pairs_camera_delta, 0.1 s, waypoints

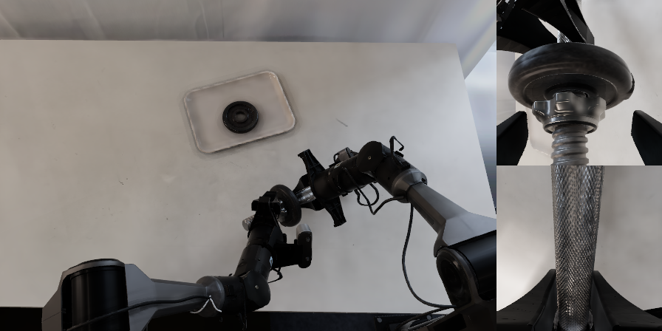R 113 69 876, -52 35 78, 44 89 -10, 25. L 49 101 842, 21 -48 85, 5 88 48, 82. Camera 930, -1 -41 -91

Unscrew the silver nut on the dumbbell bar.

R: position x=-1 y=+1 z=-2 rotation rx=+0.0 ry=-0.1 rz=-0.3 grip=-25 | L: position x=+5 y=-5 z=-7 rotation rx=+11.1 ry=-3.6 rz=+8.4 grip=+1
